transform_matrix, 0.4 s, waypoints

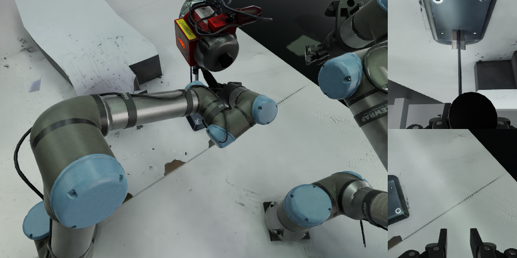R 380 -439 429, 49 1 -87, 0 -100 -2, 30. L 440 -147 260, 77 34 -54, -40 92 -1, 38. Camera -177 -43 925, 55 -2 -84, -5 -100 -1
right matrix: 0.872 -0.002 0.490 0.380 -0.010 -1.000 0.013 -0.439 0.490 -0.016 -0.872 0.429; gripper: 0.030
left matrix: -0.493 -0.402 0.771 0.440 -0.222 0.915 0.336 -0.147 -0.841 -0.006 -0.541 0.260; gripper: 0.038

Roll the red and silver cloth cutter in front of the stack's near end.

right gripper: 0.029
left matrix: -0.499 -0.380 0.779 0.424 -0.206 0.925 0.319 -0.136 -0.842 -0.001 -0.540 0.260; gripper: 0.028
